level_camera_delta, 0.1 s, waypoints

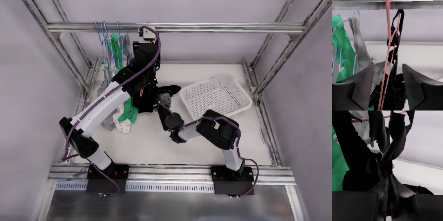R -55 738 523, -31 -28 91, 95 -2 32, 4. L -84 540 588, -6 18 98, 100 6 5, 49. Camera 957, -1 87 50, 100 1 0

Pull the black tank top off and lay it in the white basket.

R499500499500499500497 L497486518518521493491
